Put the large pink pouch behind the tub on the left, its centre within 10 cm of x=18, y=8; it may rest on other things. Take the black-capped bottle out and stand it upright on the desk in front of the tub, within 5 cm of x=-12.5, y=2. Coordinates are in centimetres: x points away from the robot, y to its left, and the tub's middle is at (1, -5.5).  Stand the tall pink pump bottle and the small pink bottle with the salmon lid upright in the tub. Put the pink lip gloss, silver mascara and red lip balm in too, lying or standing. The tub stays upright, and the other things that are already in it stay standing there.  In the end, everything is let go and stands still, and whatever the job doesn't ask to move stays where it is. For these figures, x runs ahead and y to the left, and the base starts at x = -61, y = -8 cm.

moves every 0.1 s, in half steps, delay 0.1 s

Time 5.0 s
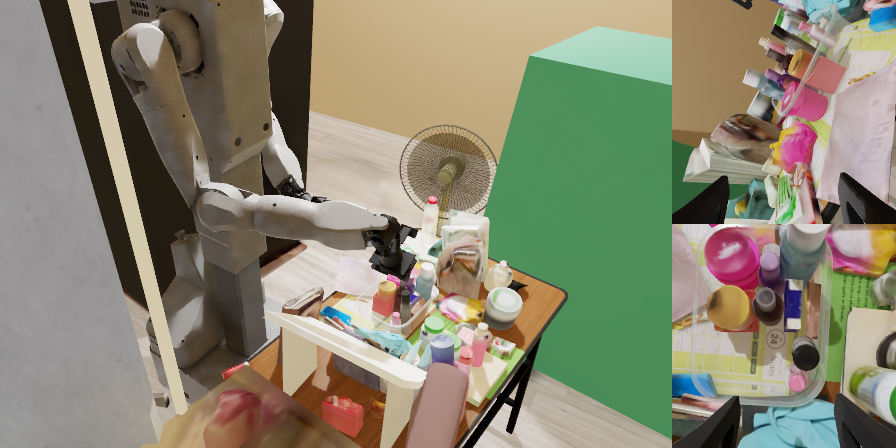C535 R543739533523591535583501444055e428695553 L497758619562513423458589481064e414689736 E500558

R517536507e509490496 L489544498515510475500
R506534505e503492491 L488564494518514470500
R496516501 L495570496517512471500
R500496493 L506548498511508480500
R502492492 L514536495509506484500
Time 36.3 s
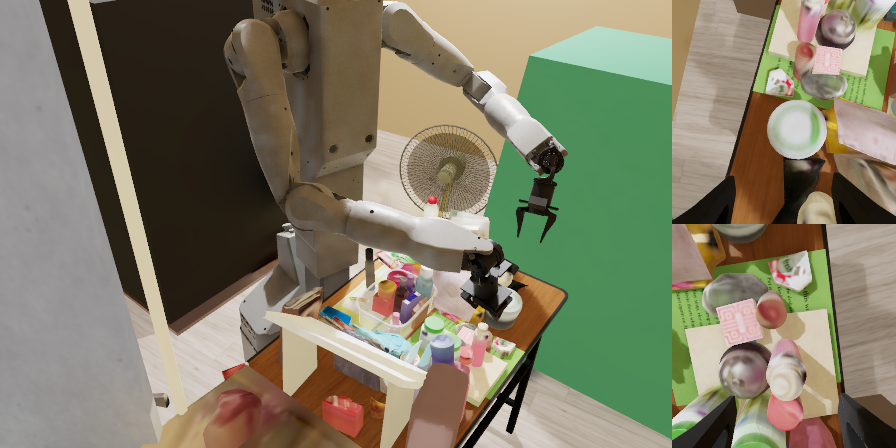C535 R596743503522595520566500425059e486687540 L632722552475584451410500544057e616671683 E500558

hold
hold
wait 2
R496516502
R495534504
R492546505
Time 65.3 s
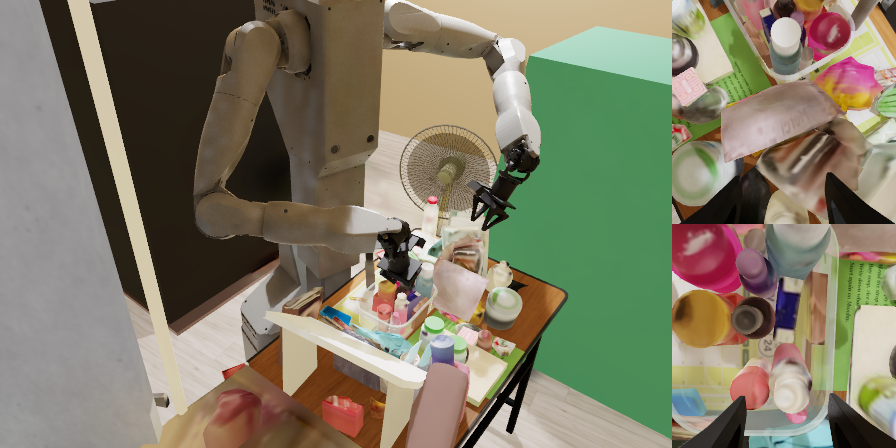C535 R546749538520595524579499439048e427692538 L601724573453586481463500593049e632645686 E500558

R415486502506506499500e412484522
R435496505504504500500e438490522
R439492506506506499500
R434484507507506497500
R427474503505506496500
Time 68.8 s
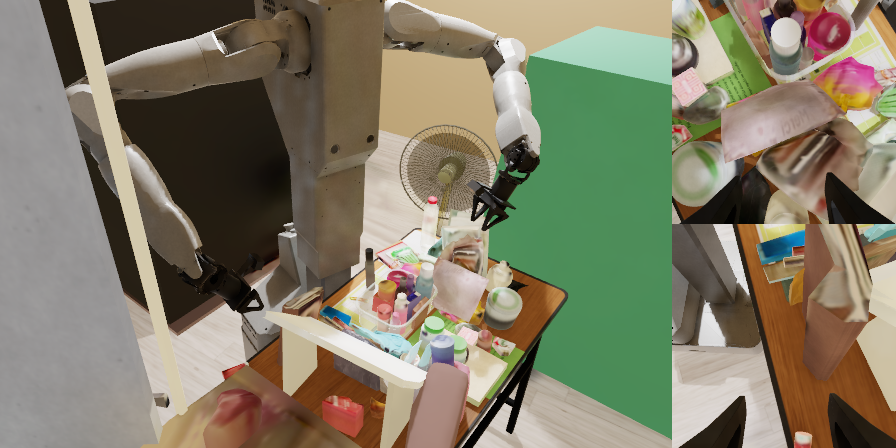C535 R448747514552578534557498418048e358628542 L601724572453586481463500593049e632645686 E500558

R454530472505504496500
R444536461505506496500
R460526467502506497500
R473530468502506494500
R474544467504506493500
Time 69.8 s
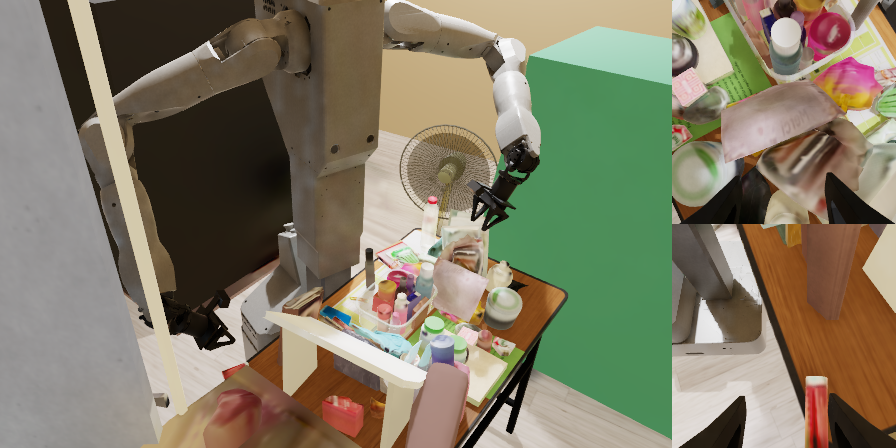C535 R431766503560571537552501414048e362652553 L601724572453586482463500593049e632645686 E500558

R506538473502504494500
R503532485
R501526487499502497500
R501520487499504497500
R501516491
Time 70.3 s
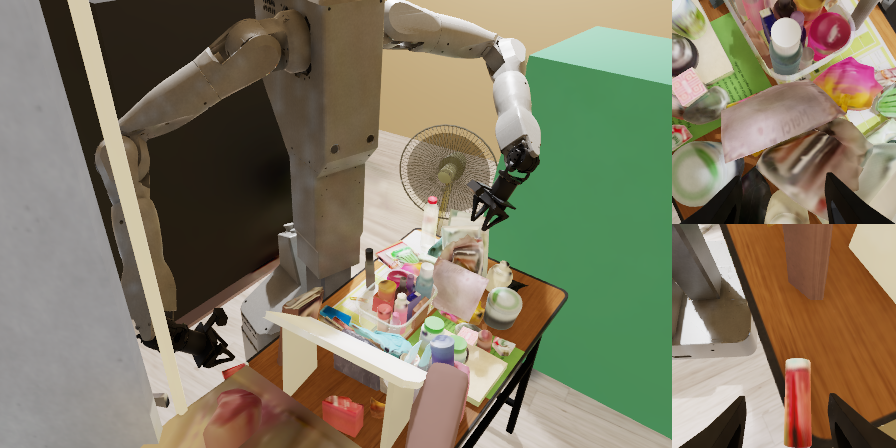C535 R431774497564568536549499413048e369665554 L601724572453586482463500593049e632645686 E500558

R500514493503502499500
R500514496e520526506
R501514491
R504514493499502497500
R501508498
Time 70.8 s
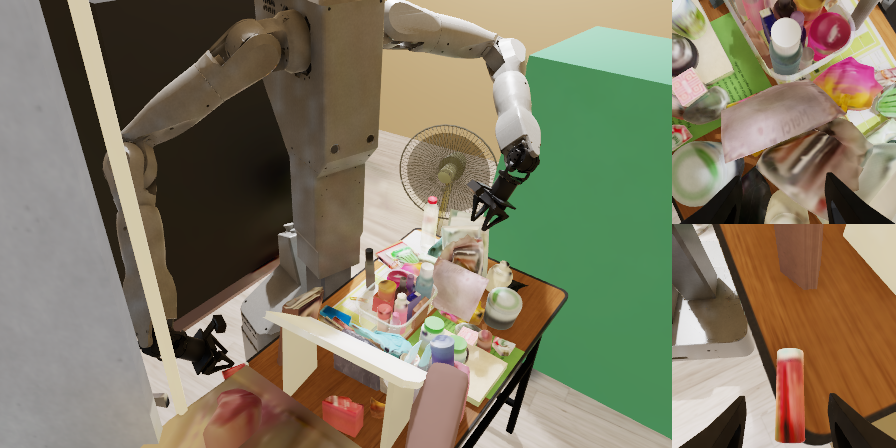C535 R431778496565567535548500412048e373669555 L601724572453586482463500593049e632645686 E500558

hold
hold
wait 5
R499514497
R499528494
R503534495501502498495
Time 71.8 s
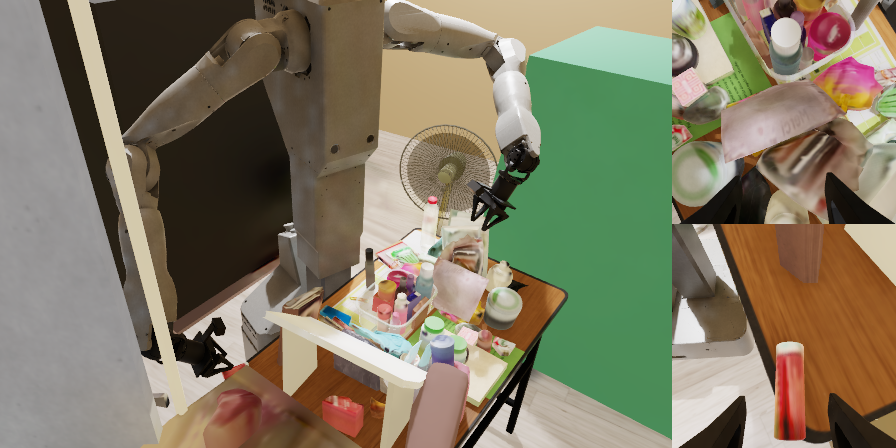C535 R430780495565568535548500412048e375672555 L601724572453586482463500593049e632645686 E500558

R510528499501502498495
R508518498
R504512498
R502510497
R501512498
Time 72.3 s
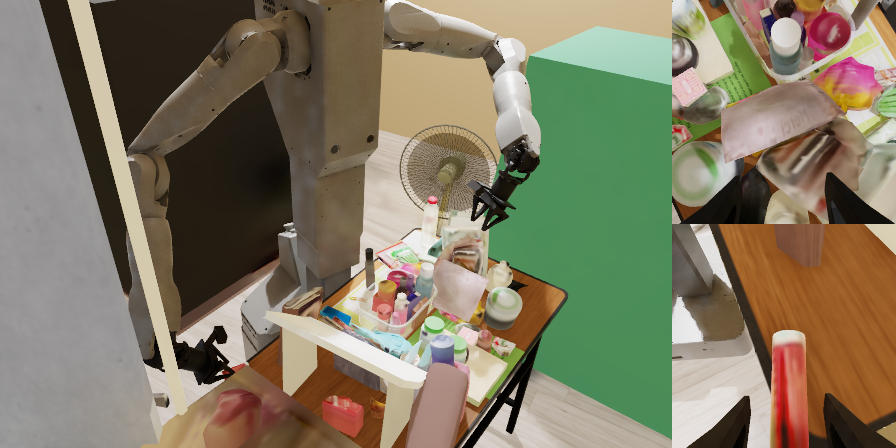C535 R431786495565567535547500412043e380677555 L601724572453586482463500593049e632645686 E500558

R503512499
R506514502
R504514500e520520506
R503506499501500498472e516514505
R507502500499502497472
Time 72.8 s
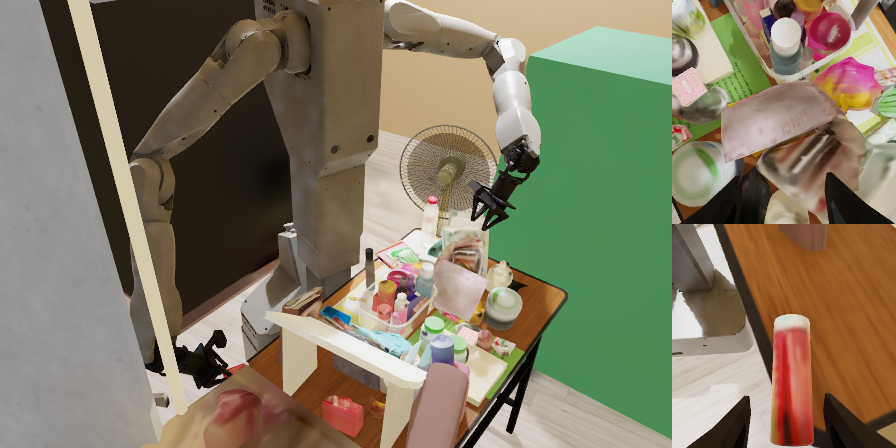C535 R430790495565567535548500412036e383680555 L601724572453586482463500593049e632645686 E500558

R506500502500500500485
R502498501500500500493
R499498502500500500493
R500498500500500500493
R500498500
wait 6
R501478503
R502458501
R507438514
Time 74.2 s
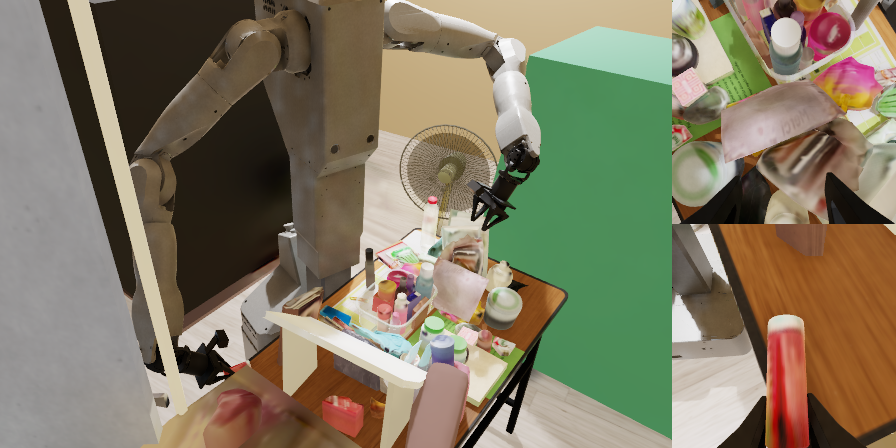C535 R432788496565567536548500412022e382679556 L601724572453586482463500593049e632645686 E500558

R503430518498498503490
R515426550496494509490
R525436568498494511504
R521454563499494509500e449444520
R523454567499492509490e455444518
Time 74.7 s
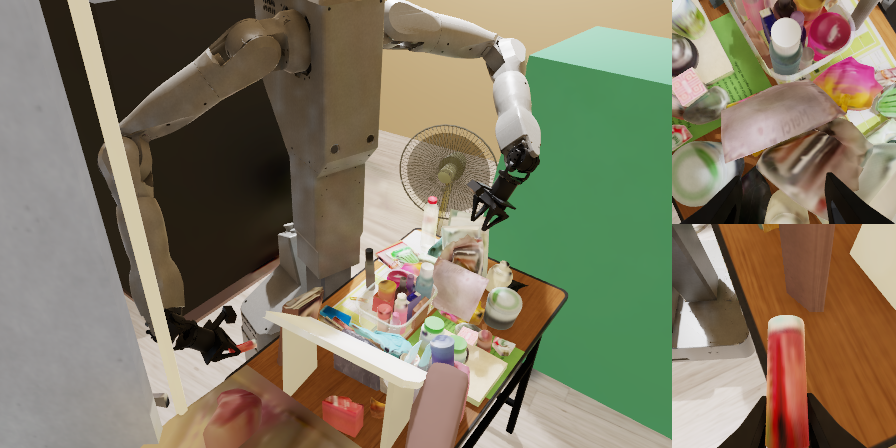C535 R436773502562570535549500413022e368665558 L601724572453586482463500593049e632645686 E500558

R520466551498496506490
R523462565500494507490
R515470543500496507490
R526458552499494509504
R547446564495494511500
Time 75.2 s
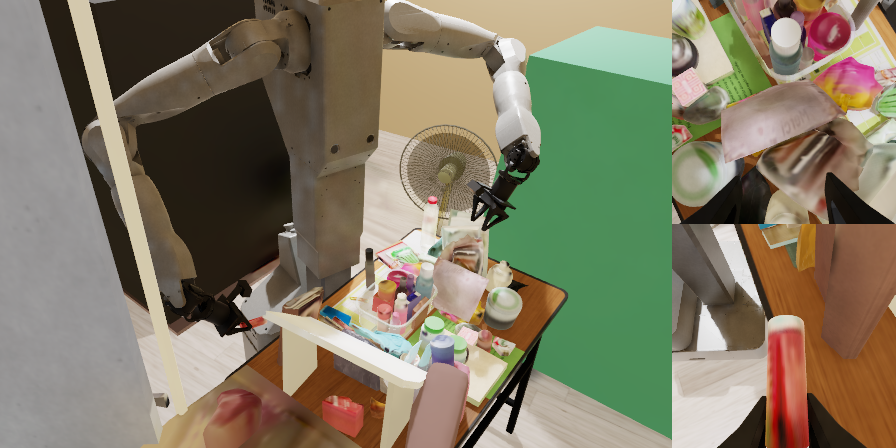C535 R442765514556575535552502414022e360655560 L601724572453586482463500593049e632645686 E500558

R554448578496492509490
R546462573498490511490e487470501
R541470555495494511490e492488505
R530478534
R538480537496496507504
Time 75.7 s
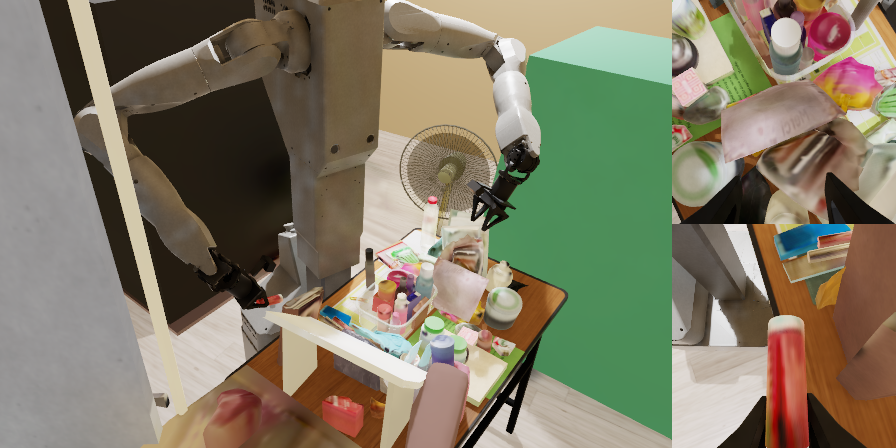C535 R454755528547581535556503417022e357647559 L601724572453586482463500593049e632645686 E500558

R546482536491496513490
R559476545489494514493
R552472526492496505493
R549480517491498506493
R551488524490498512490
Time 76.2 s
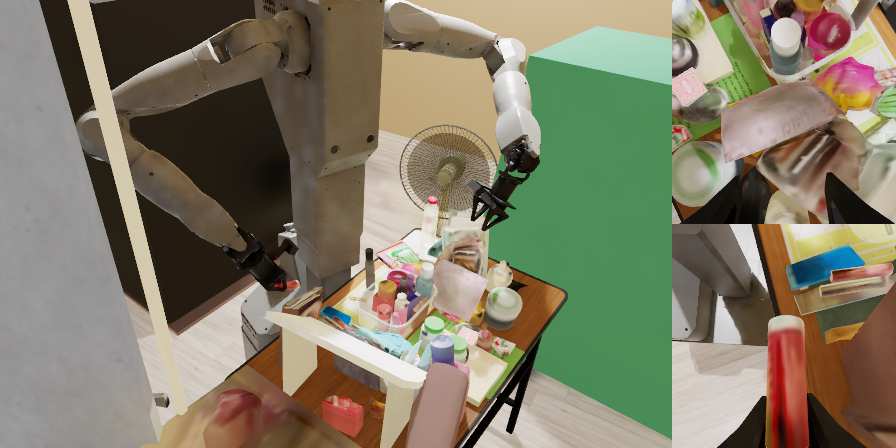C535 R463752537537588530559503419022e358650559 L601724572453586482463500593049e632645686 E500558

R571482534489496514490
R561478523493496503490
R558482509491498503504
R560486515488496511500
R574486529489496514490
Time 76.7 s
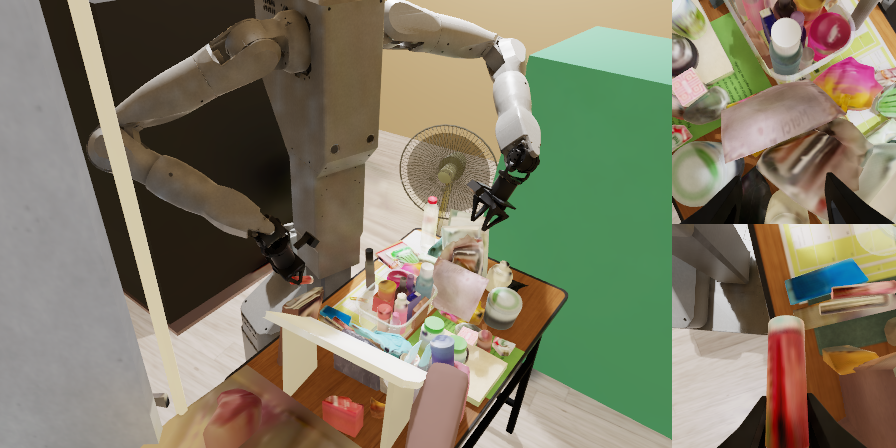C535 R473752544525594524561504421022e363660560 L601724572453586482463500593049e632645686 E500558

R567480517492498502490e540554504
R567482507490498505490
R567492510487496513504
R582492517487494516490e584578485
R576486504488498507493e568562494
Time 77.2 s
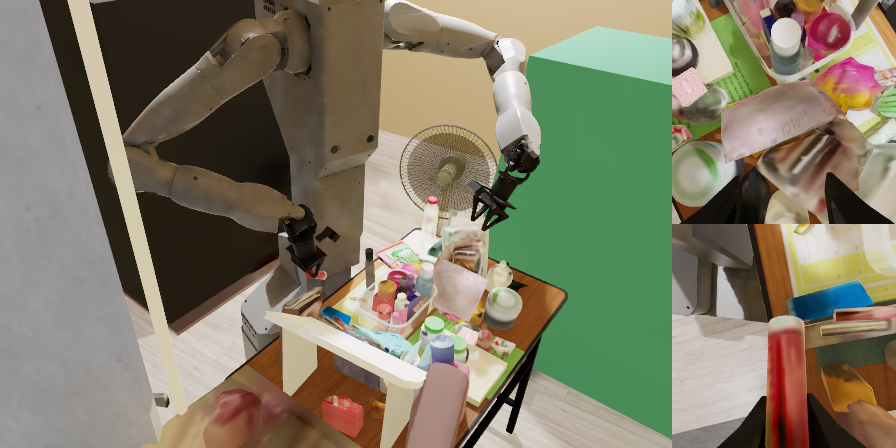C535 R485751550512598517563506423022e374673559 L601724572453586482463500593049e632645686 E500558

R580490501490492505493e574560488
R578496498490486508493
R585502498489482510490
R566494486491490503490e569538485
R570496481491488503490e575538484
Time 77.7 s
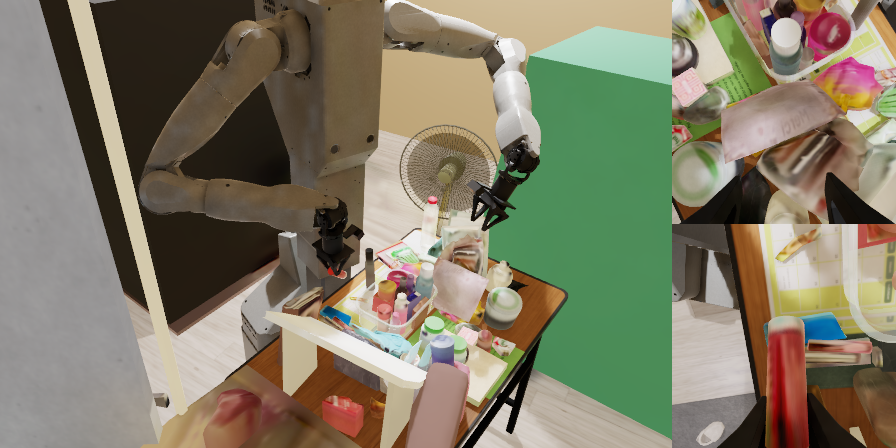C535 R501751552503599510570505429022e392687555 L601724572453586482463500593049e632645686 E500558

R571508486490484508504
R579514489491480511490
R565496480493488503493
R557498477493490503493
R549508484494488506493
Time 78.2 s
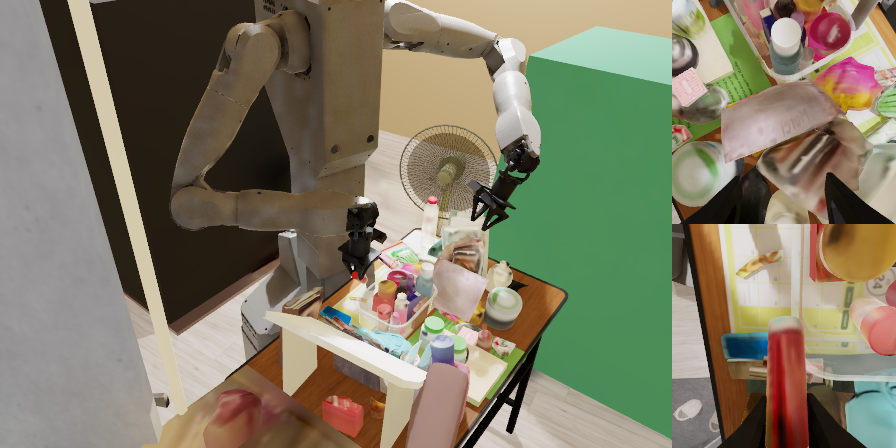C535 R516753549496600503578505438022e410695551 L601724572453586482463500593049e632645686 E500558

R544516490493488507490
R546506492495490504490
R536500492496492502490e542498475
R523506494497496501504e526494479
R511510490
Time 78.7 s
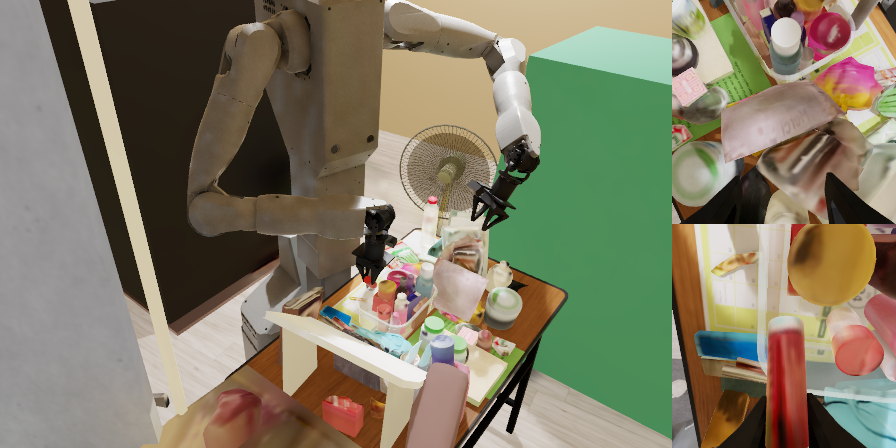C535 R524757549491600499584507446022e421697547 L601724572453586481463500593049e632645686 E500558

R507512490500502500490
R503514499
R503514502
R502514501500500500504
R502512504e505494492
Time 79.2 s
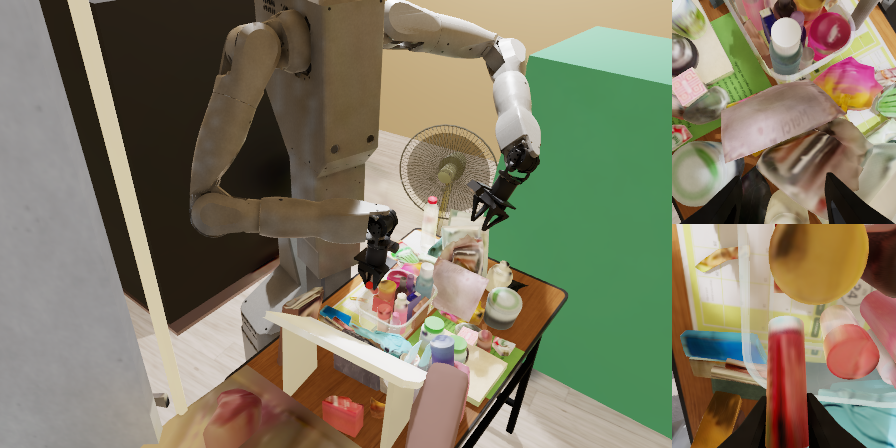C535 R525760546490599497583507445022e423696546 L601724572453586481463500593049e632645686 E500558

R502506504502500501490e505492489
hold
R504494491
R502494494500502500504
hold
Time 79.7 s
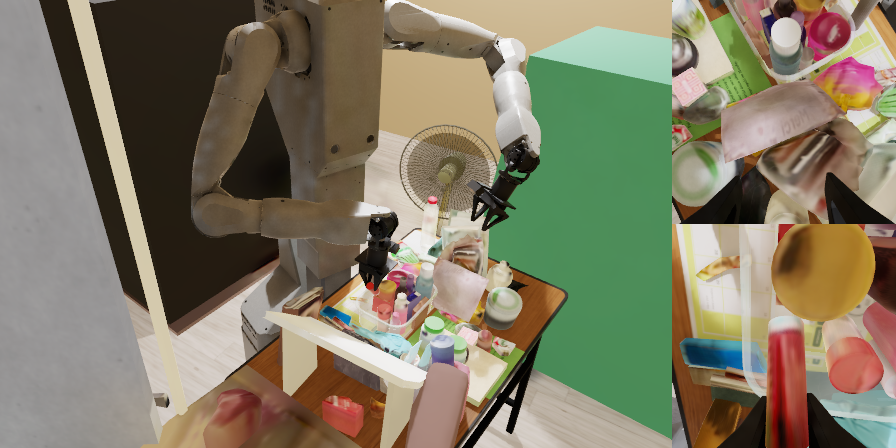C535 R525762548490599498583507445022e423696545 L601724572453586481463500593049e632645686 E500558

R501496498500500500490
hold
hold
R500498500501500498504
hold
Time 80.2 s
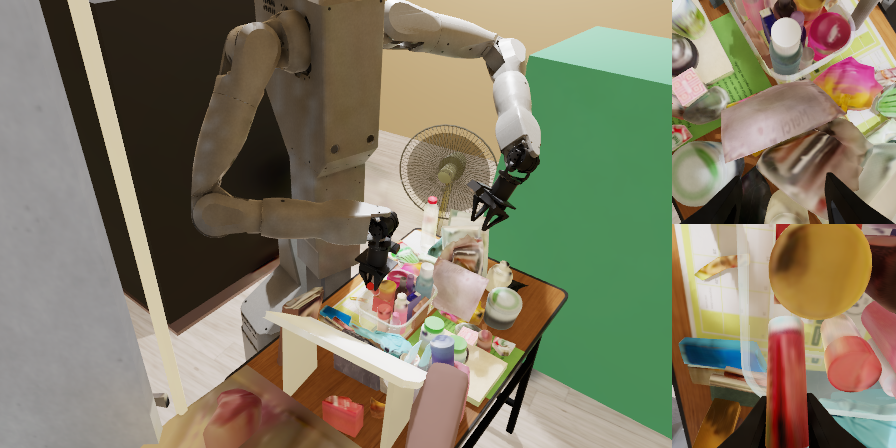C535 R526761547490600498583507445022e423696545 L601724572453586481463500593049e632645686 E500558

R499498502500500500490
hold
hold
R499500502500500500504
hold
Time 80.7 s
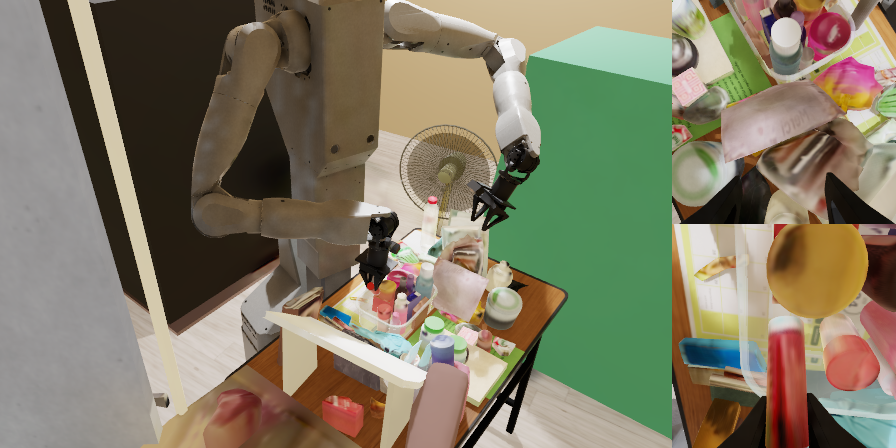C535 R526761547490600499583507445022e423696545 L601724572453586481463500593049e632645686 E500558

R497514498500500500490
R496530495
R494546498
R493546503502500501504
R498530506
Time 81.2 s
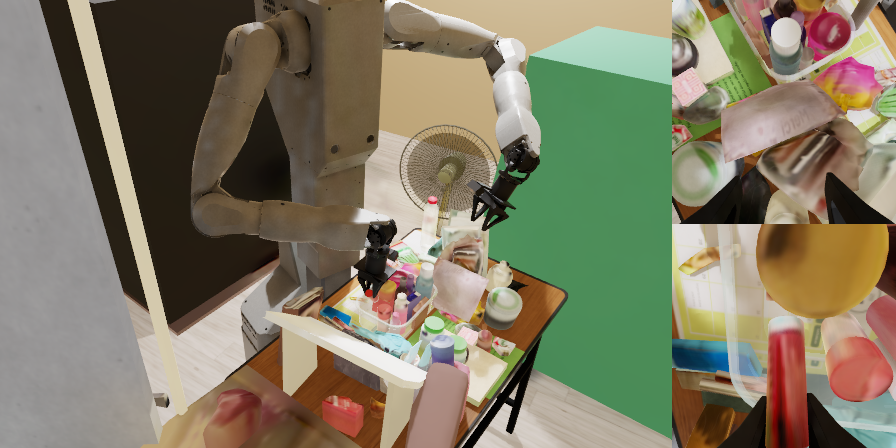C535 R525768545490599497583507445022e423697546 L601724572453586481463500593049e632645686 E500558

R501522506502500501490
R502522504
R501522506
R498516506502500501504
R498512506
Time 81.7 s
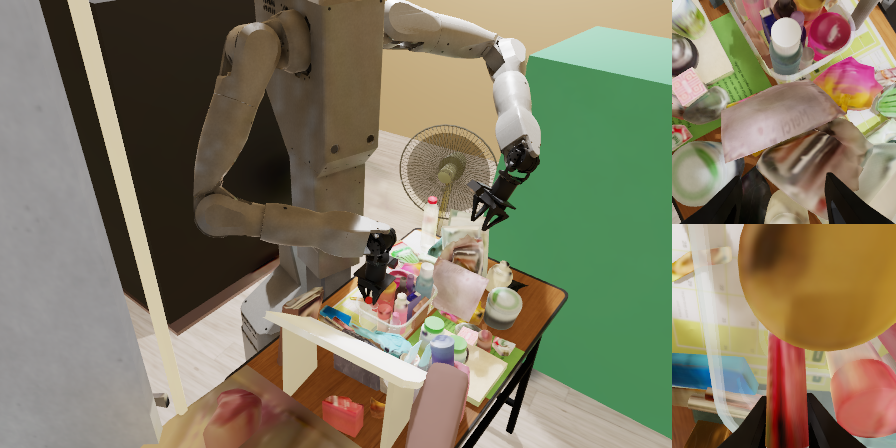C535 R525773545490599497583507445022e424698548 L601724572453586481463500593049e632645686 E500558

R501512503500500500490
R501510503
R500512504
R500514504503500499504
R501512506
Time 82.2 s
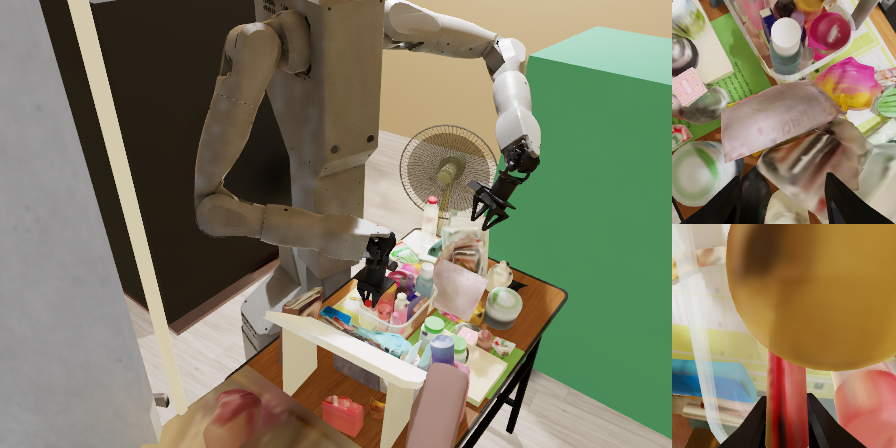C535 R525776545490599497583507445022e424699549 L601724572453586481463500593049e632645686 E500558

R498506506502500501490
hold
hold
R502498501500500500504
hold
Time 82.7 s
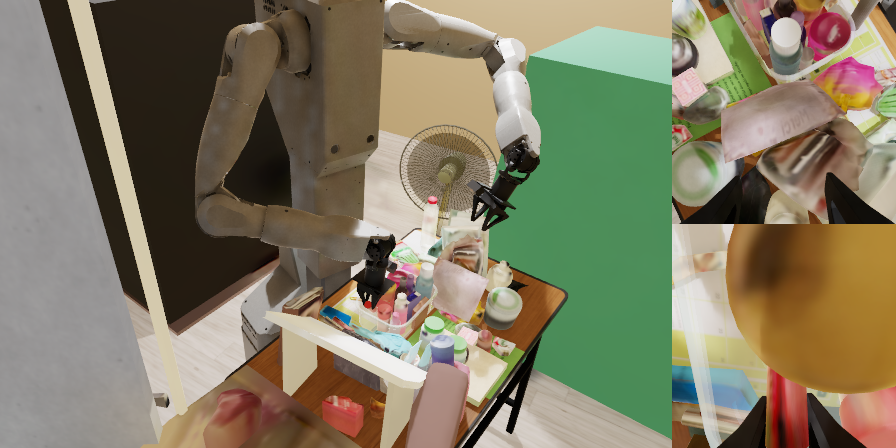C535 R524778546490599498583507445022e424699550 L601724572453586481463500593049e632645686 E500558

R502498501500500500490
hold
hold
R500498500500500500504
R500498500500500500514
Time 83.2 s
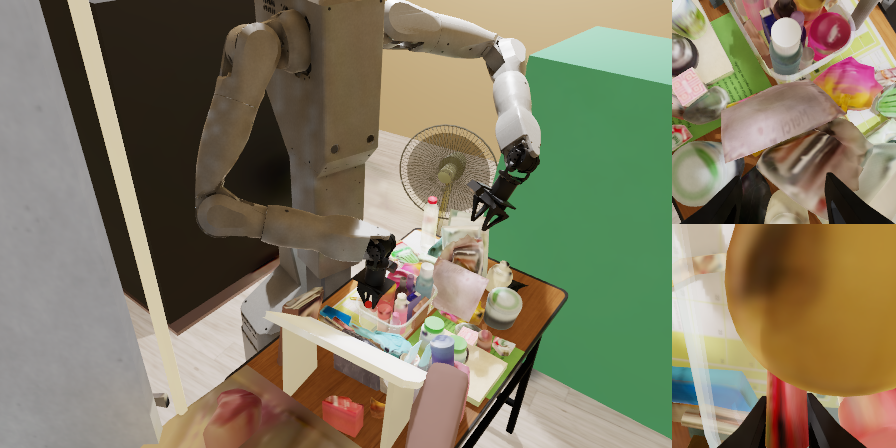C535 R525778546490599498583507445022e425699550 L601724572453586481463500593049e632645686 E500558

R500498500500500500508
hold
hold
hold
hold
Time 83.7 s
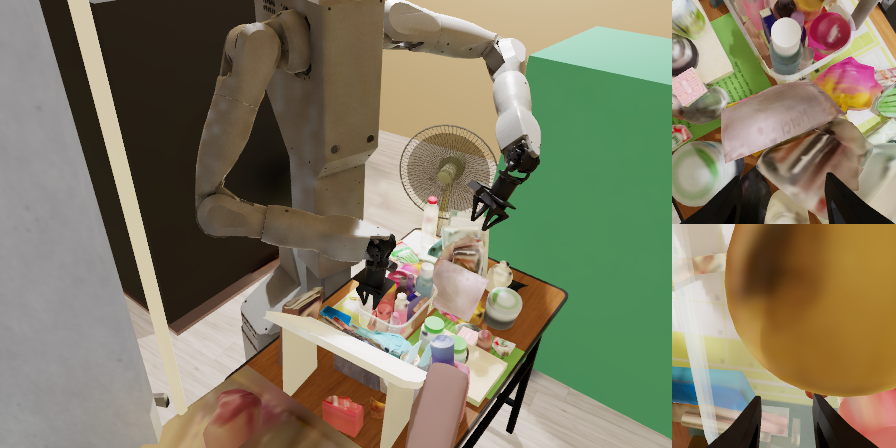C535 R525778546490599498583507445030e425699550 L601724572453586481463500593049e632645686 E500558

hold
R500476500
R500454500
R494434501
R493422496
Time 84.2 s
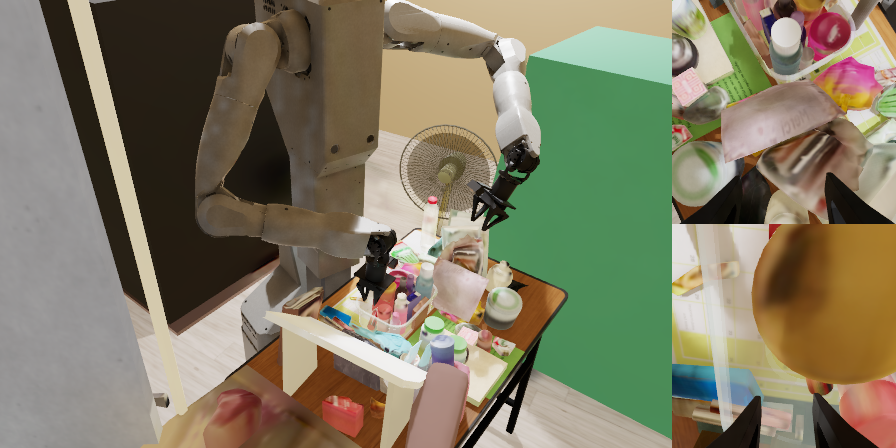C535 R525773548490599500583508445030e424699550 L601724572453586481463500593049e632645686 E500558

R485446493499510487500
R486470496500520478500
R475490505504524476500
R465500525508524477500
R464502522507526474500e420504587
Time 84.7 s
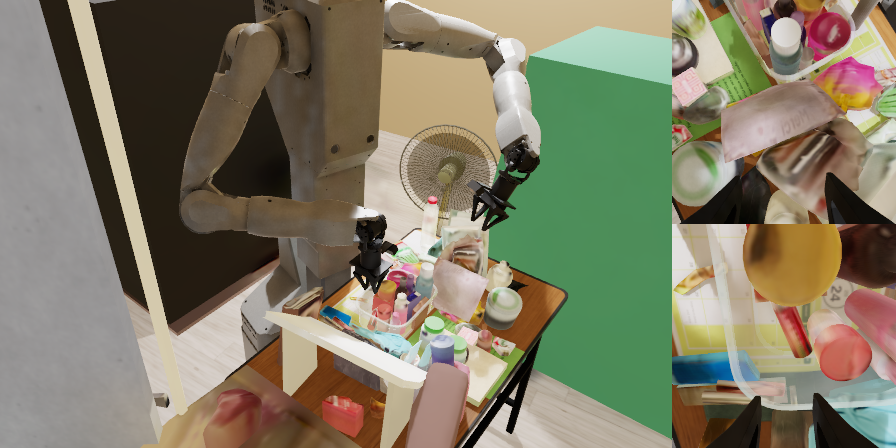C535 R524762546506600499575495434030e414696552 L601724572453586481463500593049e632645686 E500558

R465498520507526474500e424504599
R466498523507528471500e425500609
R464498529507530467500e420494620
R462498530508534462500e418490630
R458498528509536460500e419484640
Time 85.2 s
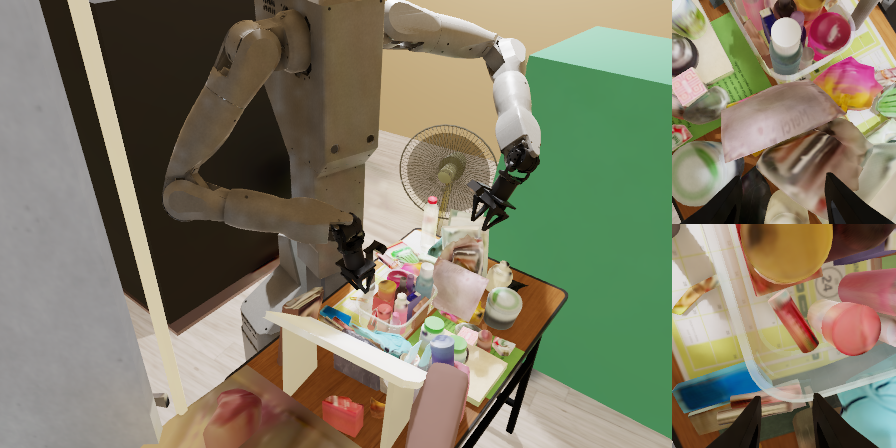C535 R519762546524597498560484422030e400696568 L601724572453586481463500593049e632645686 E500558

R458496525508540458500e422478650
R455496526508542455500e427474658
R455496526509544453500e433468664
R453498525510546452500e438464670
R453498522509548449500e447460671
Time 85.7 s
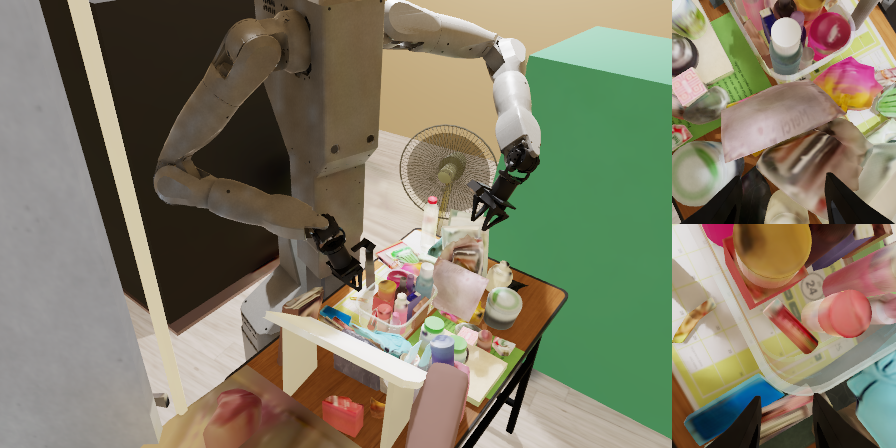C535 R515762548544589495541475412030e390695587 L601724572453586481463500593049e632645686 E500558

R451498521509550449500e457458670
R451500521509550449500e466456666
R452500519511550450500e476456658
R454504516510550452500e488458647
R457508515510546454500e496462631
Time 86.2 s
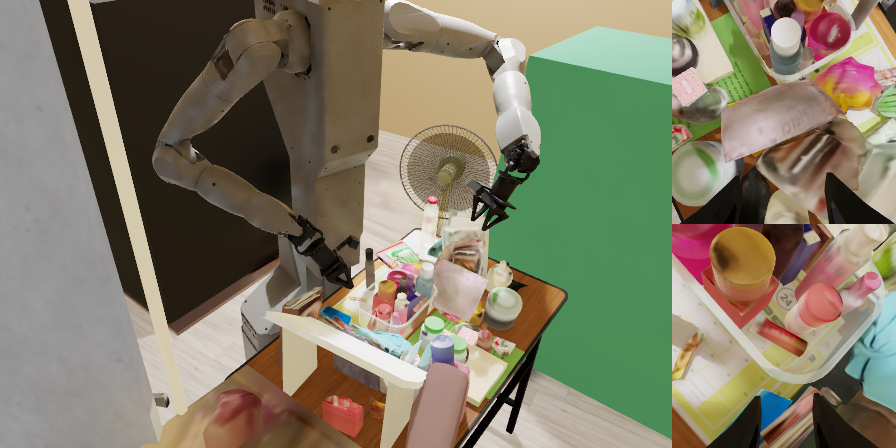C535 R511760549566573484510470405030e385690610 L601724572453586481463500593049e632645686 E500558

R456516517514544464500e508470612
R461522520519540479500
R475520513518534483500
R483514501515532484500
R483516494513534484500
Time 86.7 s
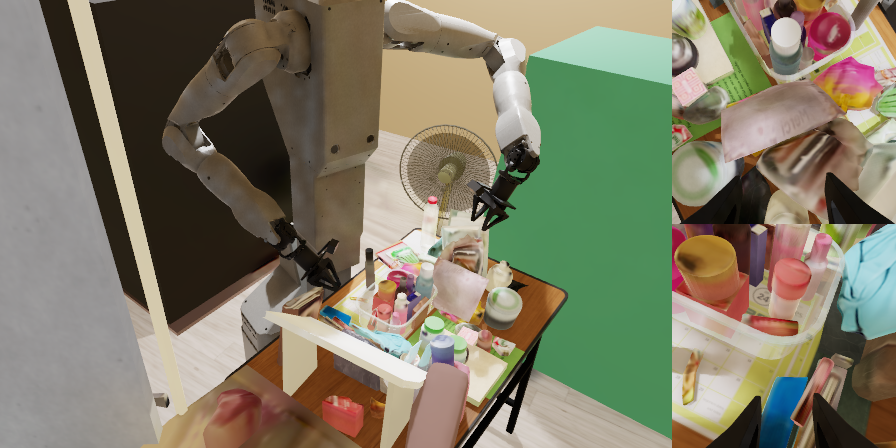C535 R502764550574559467471483406030e388685633 L601724572453586481463500593049e632645686 E500558

R485520493515534484500
R484528499518534483500e536500540
R486526496515534484500e537500536
R485524490513532484500
R483526489514532485500
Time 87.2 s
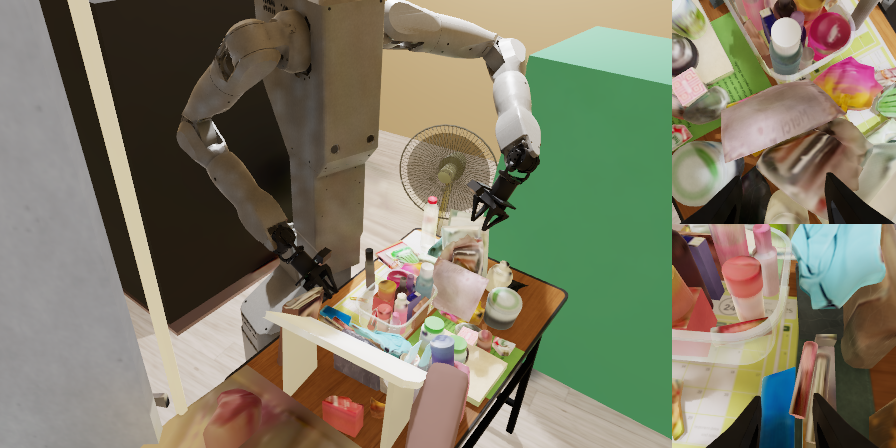C535 R499769547570552452443500418030e397686643 L601724572453586481463500593049e632645686 E500558

R488528490514530485505
R489528488513524487505
R490522489508518491500
R495514485502508497500
R497510486
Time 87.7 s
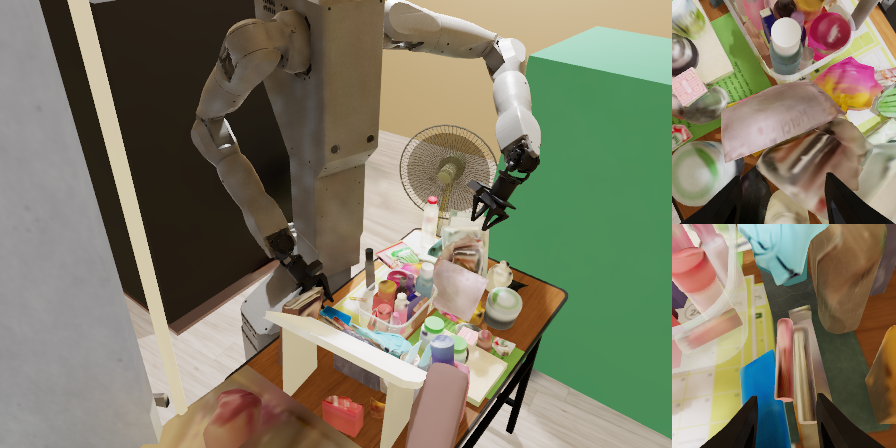C535 R495776545564552443428515432034e406688649 L601724572453586481463500593049e632645686 E500558

R495510485500500500500
R494510487
R496510488502500501500
R496508488
R496508488
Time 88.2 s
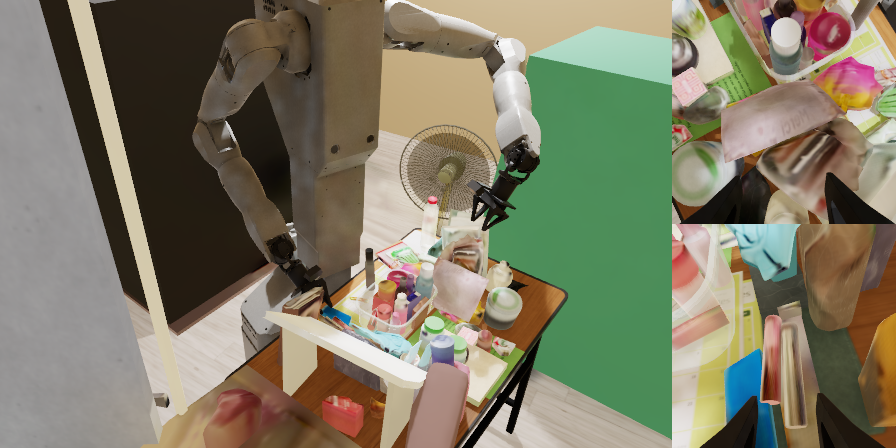C535 R494779543563552443427515433034e407689647 L601724572453586481463500593049e632645686 E500558

R497504493
R498500496
R499496497
R499496497
R500496496
R499496497
R499496497
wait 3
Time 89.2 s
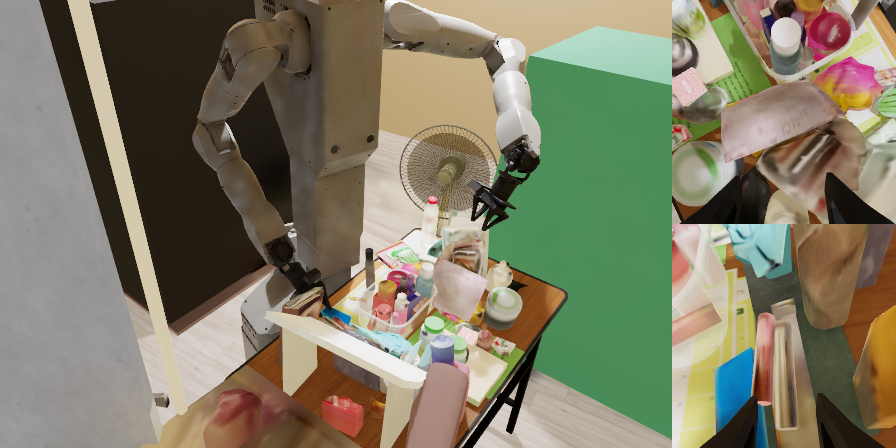C535 R493780542563552443427515433034e408690646 L601724572453586481463500593049e632645686 E500558

hold
R502502497
R503508495
R504512493500498500500
R503514495
R501514498
R500514500
R502516501
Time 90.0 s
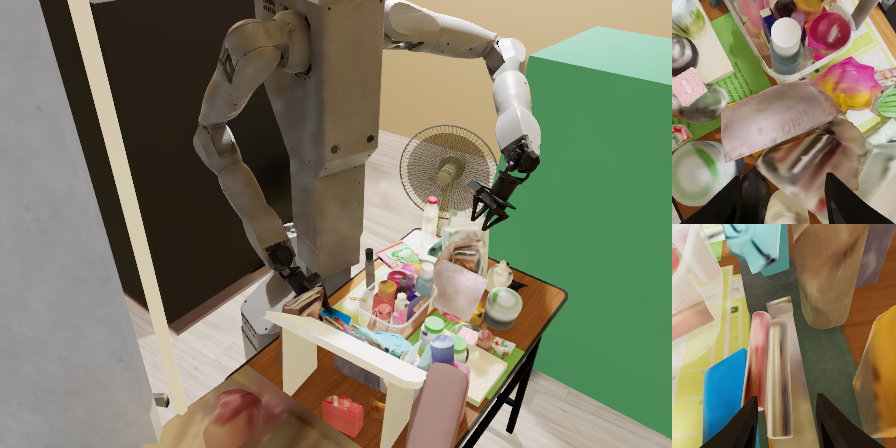C535 R494783540564552443428514432034e408692644 L601724572453586481463500593049e632645686 E500558

R502512501
R502510501
R503510502
R502516504
R502510504
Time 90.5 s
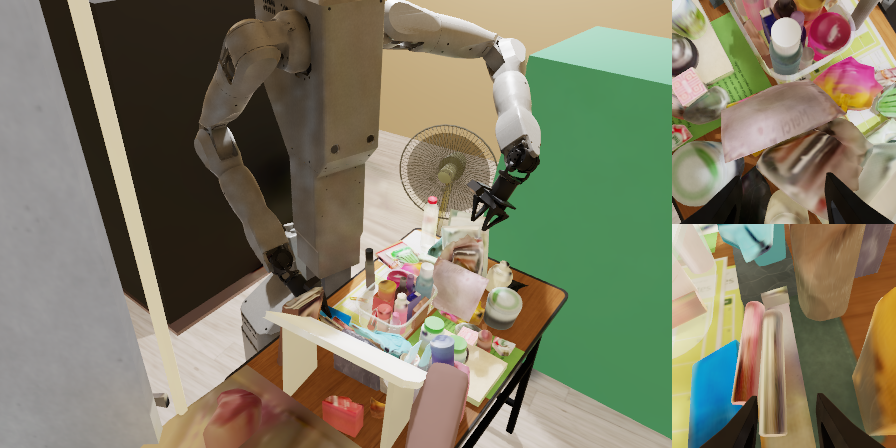C535 R493786540564552443428514432034e409693643 L601724572453586481463500593049e632645686 E500558

R502504501502500501475
R503500502501500498475
R503498502501500498487
R501500503500500500493
R501500503500500500493
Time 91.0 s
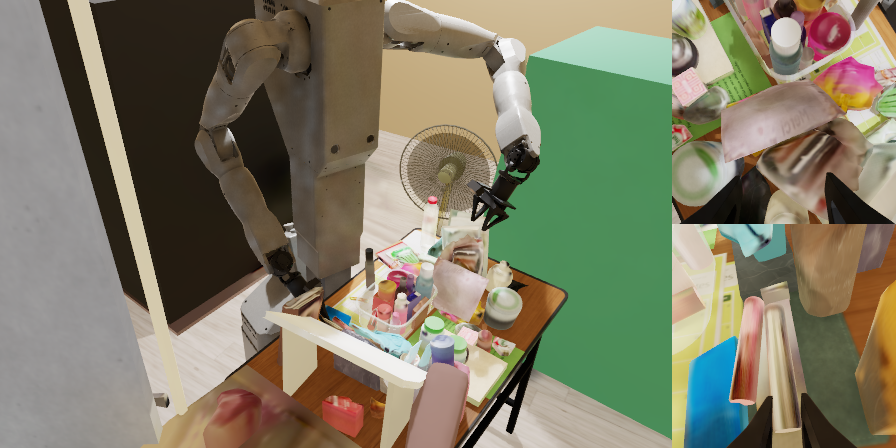C535 R494787540564552443428515432016e410693642 L601724572453586481463500593049e632645686 E500558

R501498503502500501494
hold
hold
hold
hold
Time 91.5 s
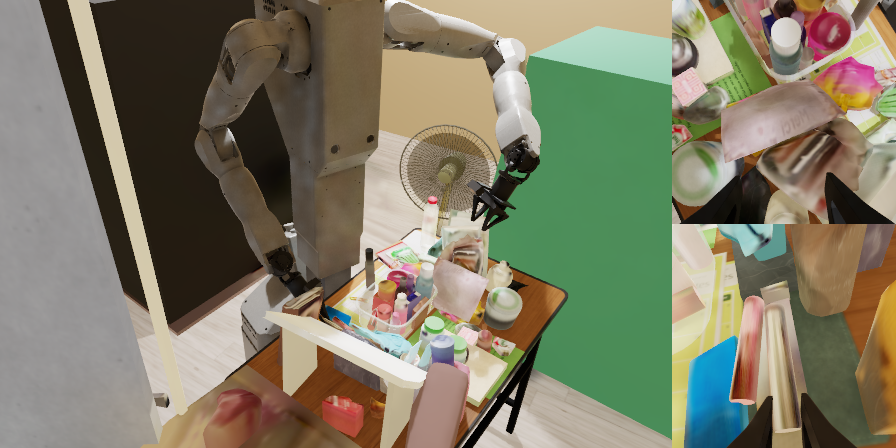C535 R494787540564552444428515432016e409693642 L601724572453586481463500593049e632645686 E500558

hold
R494480501497502498490
R489460502494506494490
R491444513496494502490
R494440520497484512490
R504430524498474518490
R505422522499468521490
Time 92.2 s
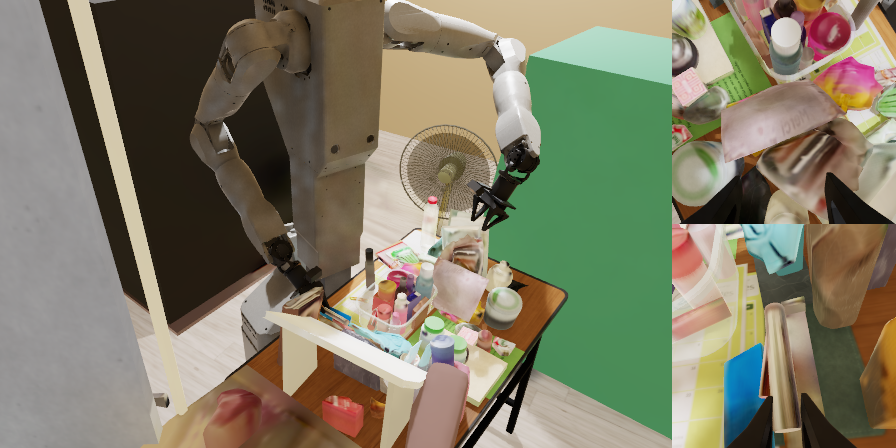C535 R494778544565554447432512428016e404689645 L601724572453586481463500593049e632645686 E500558

R509424520498466522490
R516426520498466522490
R522440514498468522490
R526448505497468519490
R522462500497466519490
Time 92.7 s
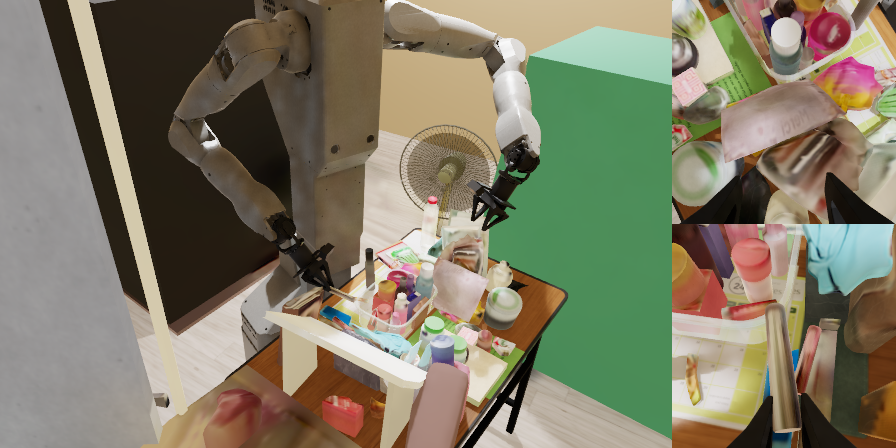C535 R498763550565568466453500412016e390684637 L601724572453586481463500593049e632645686 E500558

R522468488494464517490
R520474484494464517490
R521476485494464517490
R525476483494466517490
R526476481494466517490
